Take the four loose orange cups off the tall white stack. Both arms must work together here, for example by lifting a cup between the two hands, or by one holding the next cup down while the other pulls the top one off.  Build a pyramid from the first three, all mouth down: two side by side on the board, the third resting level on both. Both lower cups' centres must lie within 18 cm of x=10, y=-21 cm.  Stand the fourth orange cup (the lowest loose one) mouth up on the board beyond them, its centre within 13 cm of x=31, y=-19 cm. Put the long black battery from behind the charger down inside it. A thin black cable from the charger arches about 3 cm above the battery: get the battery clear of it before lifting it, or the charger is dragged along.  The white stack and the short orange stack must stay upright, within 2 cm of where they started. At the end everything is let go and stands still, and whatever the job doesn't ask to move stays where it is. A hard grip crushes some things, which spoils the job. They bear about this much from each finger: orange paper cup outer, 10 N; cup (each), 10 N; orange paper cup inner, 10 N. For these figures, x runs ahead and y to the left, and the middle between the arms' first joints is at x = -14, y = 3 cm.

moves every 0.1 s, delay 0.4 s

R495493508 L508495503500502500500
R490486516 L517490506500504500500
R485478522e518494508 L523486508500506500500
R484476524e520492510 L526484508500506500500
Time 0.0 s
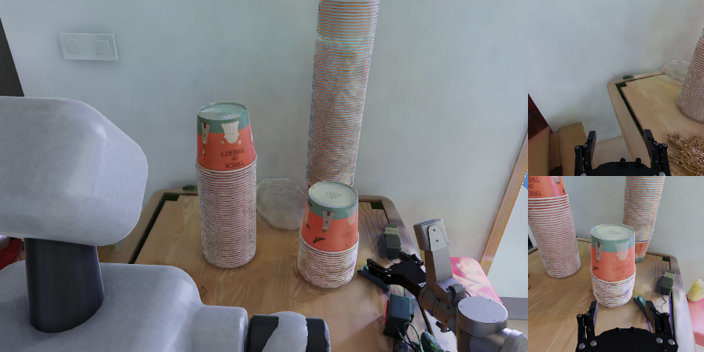C530 R567648408473529592596497529070e536665295 L372646446530526592595502468071e374675321

R484479522 L524485508500506500500
R484478523 L524484508500506501500
R483476524 L525484509500506500500
R482475525 L526483509501507500500
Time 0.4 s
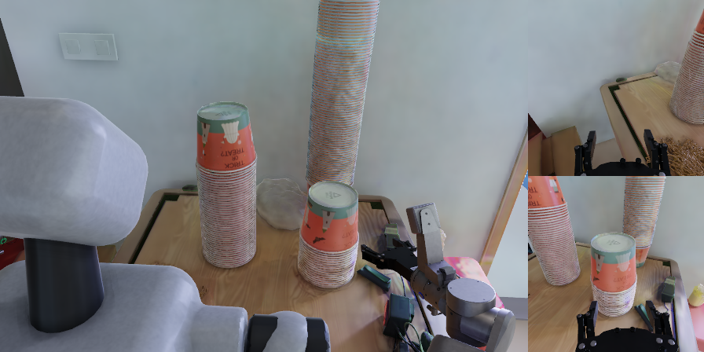C530 R563642415473528592596498528070e540664298 L379642448535526590593501463071e372674326

R488483516 L516490506500504500500
R487483515 L516490506500504500500
R484481521500498500500 L522487508500506500500
R480476525501496499500 L526483509500508500500
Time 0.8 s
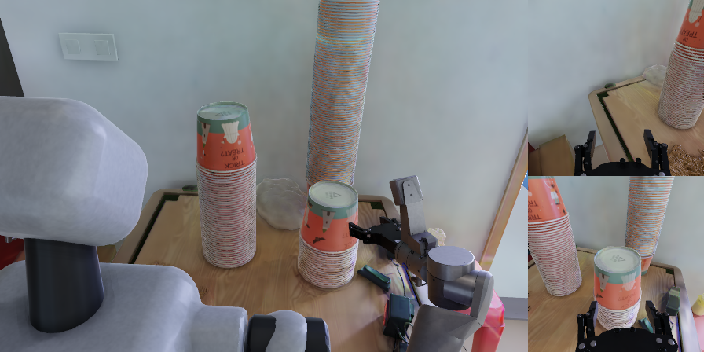C530 R557634424473529592596498528070e546663306 L389636451543526586589501455071e370673334

R489485516 L516489506500505501500
R487486515501498500500 L516489506500505501500
R483484521500497501500 L522487508499507500500
R479480525500495500500e516484526 L526482509500508500500
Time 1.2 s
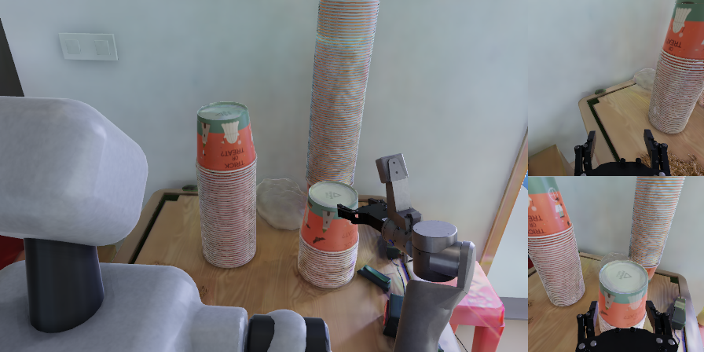C530 R551627432471529591595498530070e550661315 L398631454549526583586501449071e369671341

R488486516e513486514 L515488506500505500500
R488489515500497499500 L515489506500506500500
R481488520500495500500 L521487509500508500500
R477484524500493500500 L525483510500509500500
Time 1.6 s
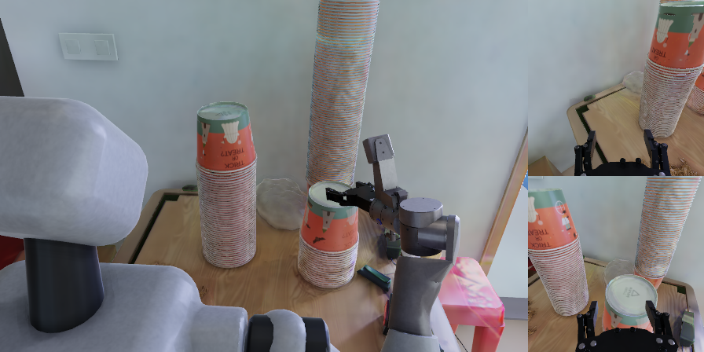C530 R545621440468528590594498534070e553658324 L406626457557527578581501441071e367667350

R486489515500496500500 L515488506500506501500
R486489515500495500500 L515488507500506501500
R479489520500493500500e510481519 L521486509499509500500
R475486523500492500500e509477523 L524482510500510500500
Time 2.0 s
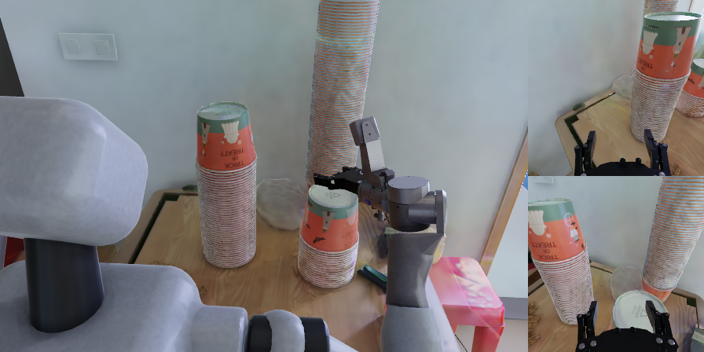C530 R539617446463529588592498539070e557654331 L412622459563527573575500434071e366664357

R487491514500495499500 L514488507500506500500
R485490513500493500500 L516488506500506500500
R477489517500490500500 L522486508500509501500
R473487520500489500500 L526482509500510501500
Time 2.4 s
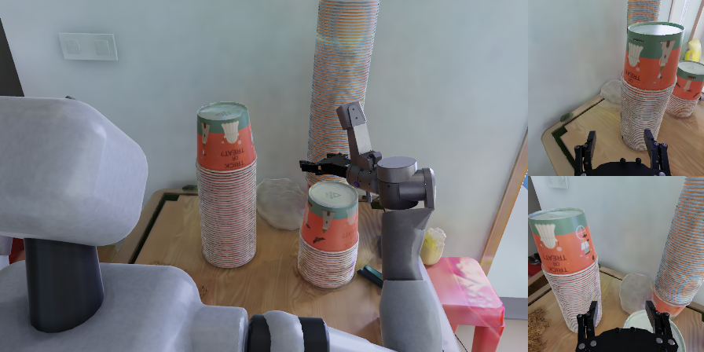C530 R530612455454528584588498548070e559647340 L422616463572527564566500425071e366657366

R472486519500487501500 L527483510500510500500
R470485517500485501500 L529483509500510500500e500473521
R478488512500489500500 L522488507499507500500e497477515
R478489509500488500500 L518489507500506501500
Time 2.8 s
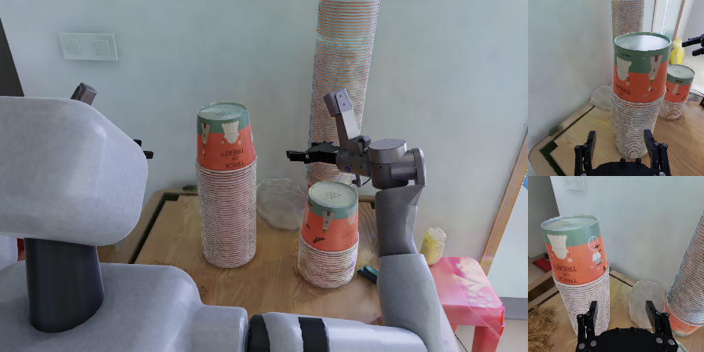C530 R522608461444529578581498559070e560640348 L430611466579528555557500418071e366650374

R475490507500486500500 L521489507500507501500
R481492507500490500500 L518491504500506501500
R485493505500492501500 L515492503500505500500
R485495504500491501500 L514493503500504500500
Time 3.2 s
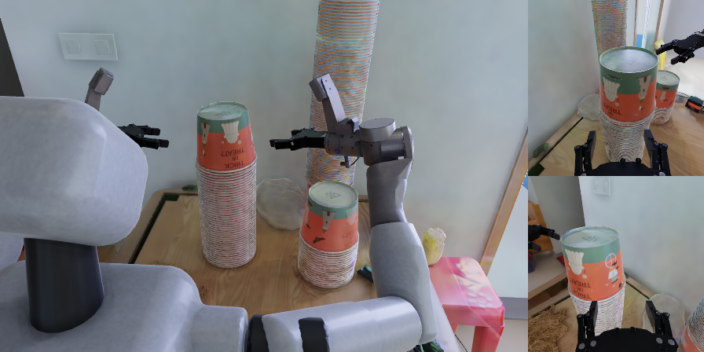C530 R511603466430528565568499573070e559633359 L440605469585528545547500411071e367641382

R486495504499492500500e498482510 L513494503500504500500e498485506
R489495503499494500500e501482507 L510495502500503500500e496486505
R495497502500496499500 L504499504
R497498502500497500500 L505498502500501500500
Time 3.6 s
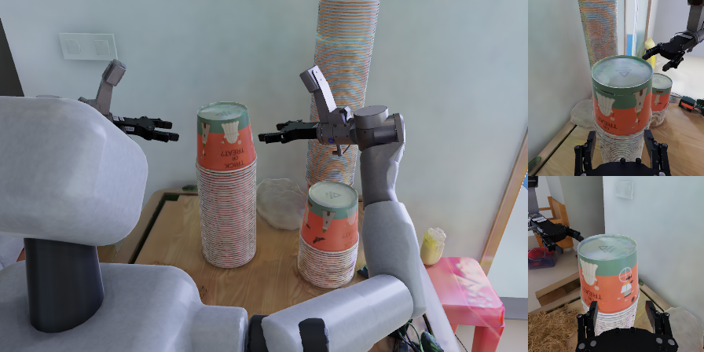C530 R503601468420528554556499583070e556626365 L447601470588528538539500408071e369635386

R495498502500497500500 L506498501500502500500
R494499502500497500500 L505498501e497491503
R494499502500497500500e502489502 L505497501500502500500e496490502
R494499501500497500500e503487501 L503499502
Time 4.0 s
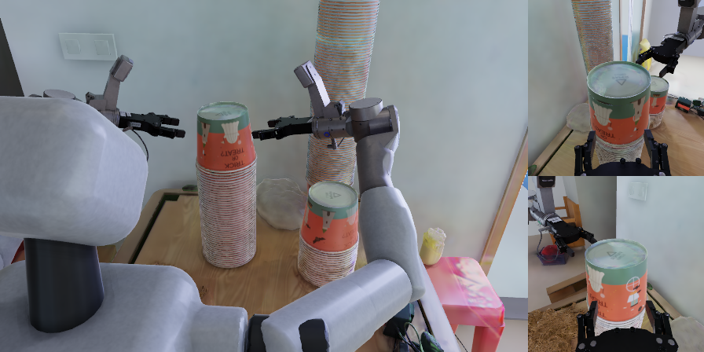C530 R499599469416528546548500588070e555621369 L451600471589528535536500407071e369631388

R498500502499498499500 L504499502500501501500
L503499501
hold
hold
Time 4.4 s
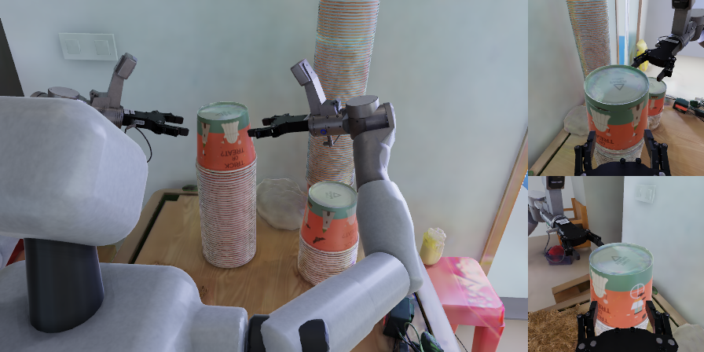C530 R496598469414527542544500590070e554618370 L453599472590528532534500406071e369628389

hold
hold
hold
R492501505 L508500503
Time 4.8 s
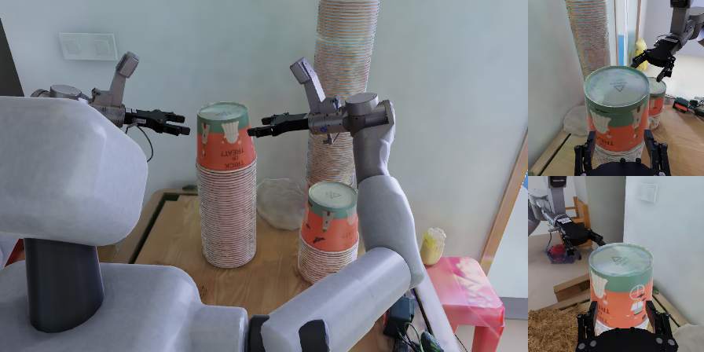C530 R496598470413528541543500590070e554616371 L454598472590529532533500406071e369627389

R485502509 L516501507500501499500
R488502506 L512501505
R491501505 L510501505
R491501507 L511500506
R490501505e499493502 L511500503
R492501504e501493500 L508500503
R496502504 L507500503
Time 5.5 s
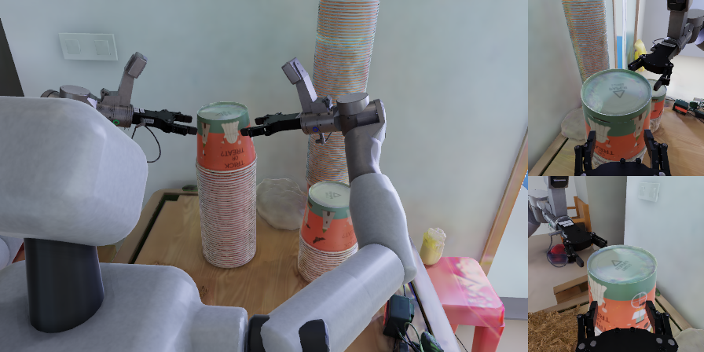C530 R491599472413528541542500591070e552615373 L458599474591528531532500405071e373626391

R496501504 L507501503e501495502
R494500502 L505500502e500495502
R495500502 L503501502
R495500502 L504500502
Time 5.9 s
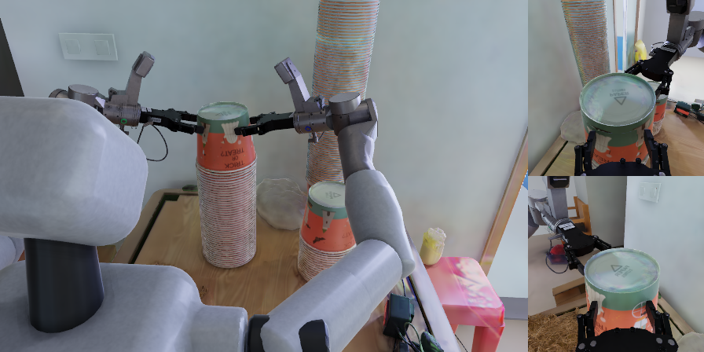C530 R487599474413528540542500591070e551614374 L462599475591528531532500405071e376625392

R494500502 L506500502
R496500502e502494500 L505500501
R496500500e503494499 L504501499
R497500498 L505501497
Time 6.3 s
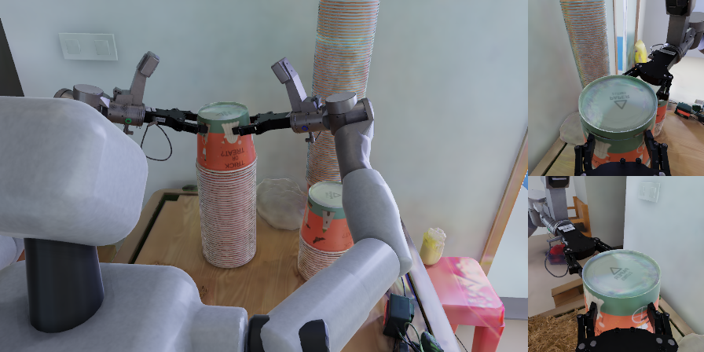C530 R486599475413528541542500591070e550614375 L464599476591528531532500405071e376624392

R497500498 L505501497
R497500498 L504501497
R497500498 L504501497
R497500498 L504501496
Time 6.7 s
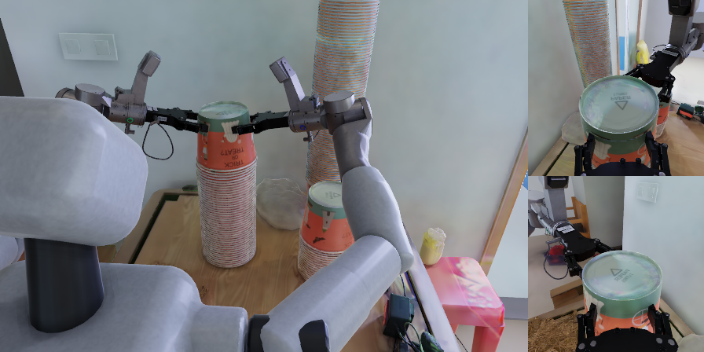C530 R485599476413528541543500590070e550612375 L464599477590528532533500406071e377623392

R497500498 L504500496
R497500498 L504500497
R497494498 L504494497
R498487498 L504488496
R497479498 L503480496
R498476499 L502476498
R497472499 L502472498
R497469499 L502470498
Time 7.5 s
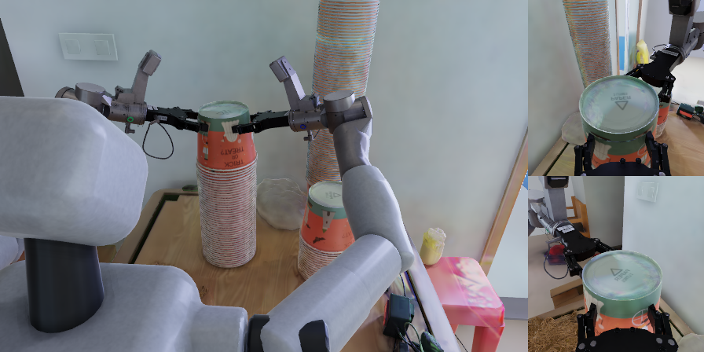C530 R485599476414529541543500590070e550612375 L465598478590528532533500406071e377623393

R498464498 L502465498
R498461498 L502462498
R499456497 L503457496
R499453495 L504454494
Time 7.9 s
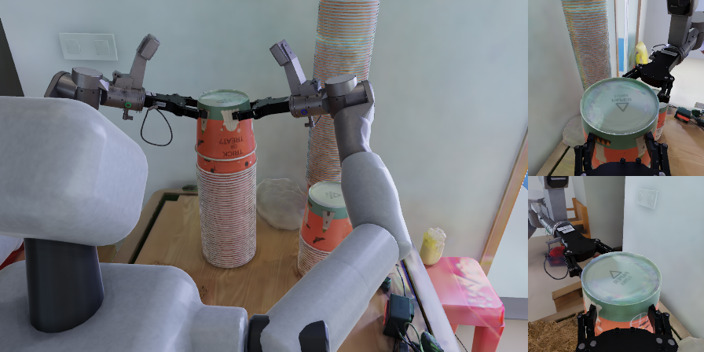C530 R485590476413529541543501590070e549607377 L465590477591528531533500406071e378617394

R501456492 L506456491
R503461490 L508461489
R501478493e499482496 L506479492
R498491497e501491497 L503493496e498491499
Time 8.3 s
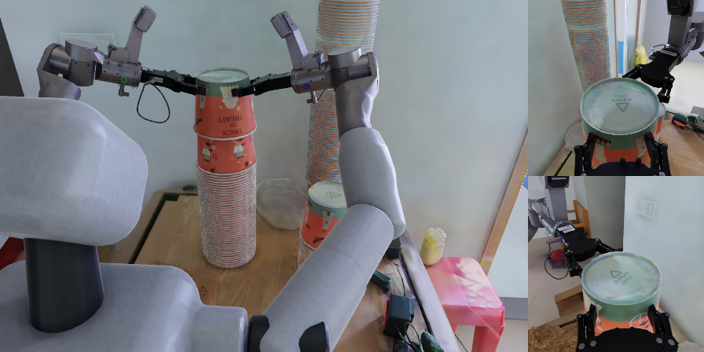C530 R485574475413529541543501590070e545596379 L465573476591528531533500405071e381604396

R498500499 L502501498e497496499
R497499498 L502500498
R497499498 L502499498
R497499498 L502499498
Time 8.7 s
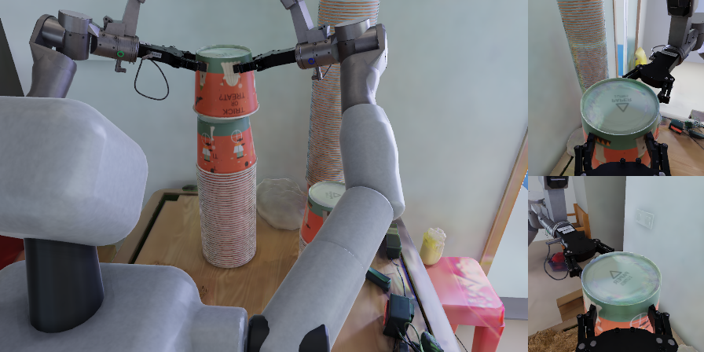C530 R487562473413528541543500590070e543587378 L467561474591528532533500406071e383595395

R497499498 L502499498
R498499498 L502499498
R504499487 L509499486
R511499475 L515499475
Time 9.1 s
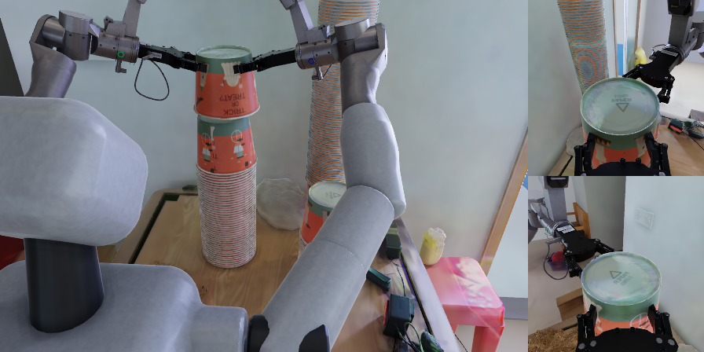C530 R487562473414529541543500590070e544586378 L467561474591528532533500406071e383594395

R515499468 L519499468500502500500
R516499467 L520500467
R514499470 L519500470
R514501470 L518501469
R514502467501500500500e527508473 L519503467e491505499
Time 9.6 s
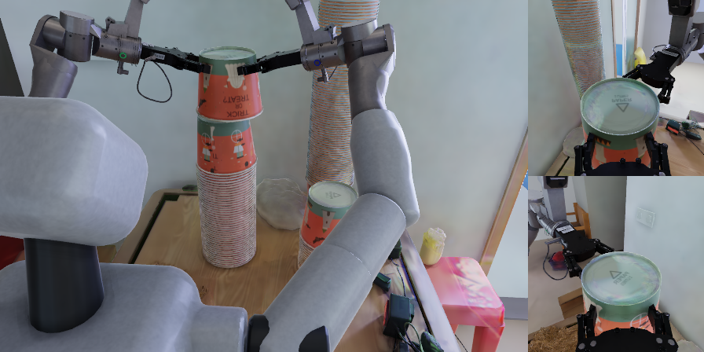C530 R490561467414528541543501590071e549589375 L470560468590528532533500406071e383598396

R514503468e526506471 L519503468500502500500e480496498
R511511468 L516513468500502503500
R510515468 L514518468501502503500
R509518468499500499500 L513520468
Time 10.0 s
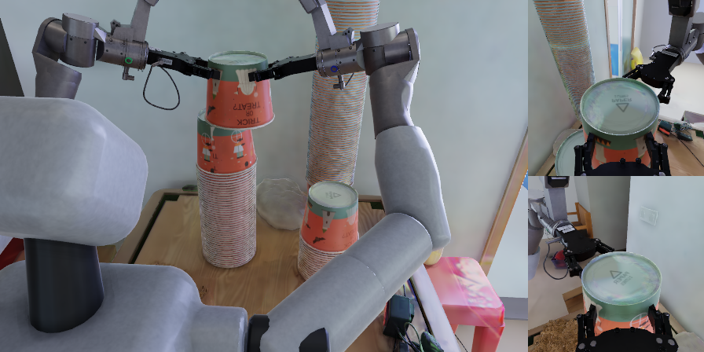C530 R497561455414528542544500590071e559594366 L477560456591528531533499405071e384603396

R507522470 L511524470
R505525471 L510527471
R505527472499500499500 L509529472499502502500e491517497
R502518482 L506519481e489505497
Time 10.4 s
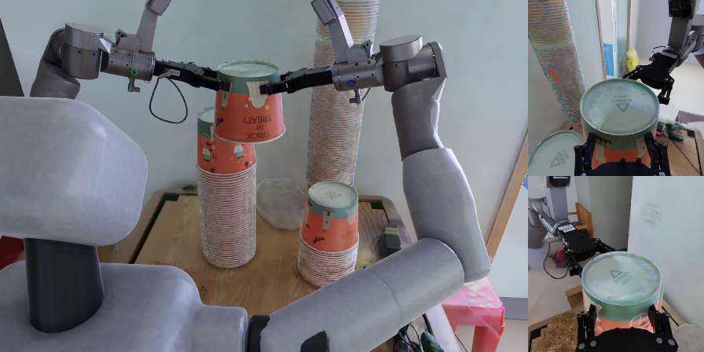C530 R503565443414528543545500590071e569599354 L482563444591528530531499405071e378605395

R500519483 L505520483
R500525479 L505526479
R501530474499500499500 L506531474499502501500e486515494
R500520482 L504521482e482501495
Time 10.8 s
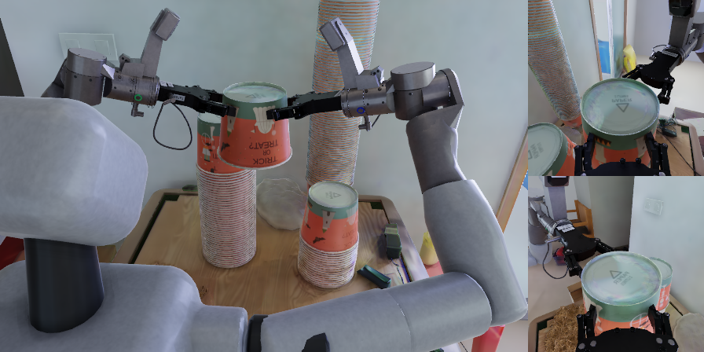C530 R506573432415529544546500589071e575604341 L486572434591529529530499405071e375611394

R499522484 L503523484
R498527481499500499500 L503528481500502502500
R499534477 L503535477499503502500e483509492
R499523484 L503524484e482497494
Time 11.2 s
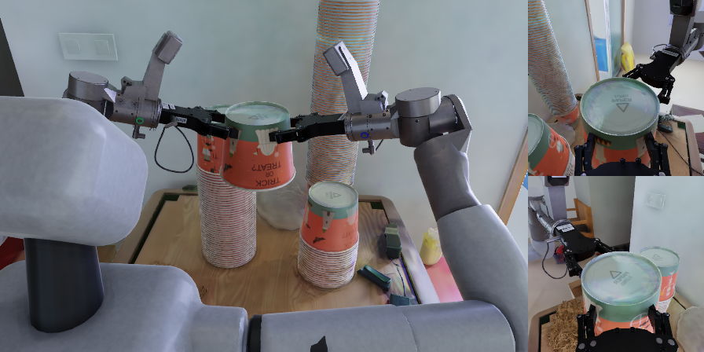C530 R507582425415529544547500589071e578605329 L487581427591530528530499405071e371616392

R498524484 L502525484
R497528481499500499500 L501529481499501501500
R497535478 L502536478498502502500e485508491
R497524485 L502524485e487499494
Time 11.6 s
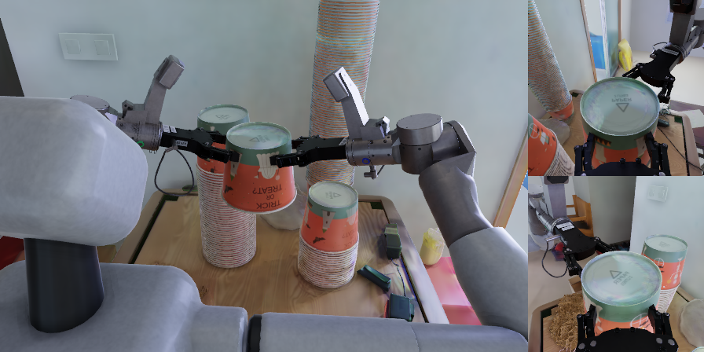C530 R508591419416530545547500588071e579604316 L488590421591531527528499404071e365619390

R497524485 L501524485
R497528482499499500500 L501528482
R497535479497500499500 L501536478498502501500
R497523485 L501524485
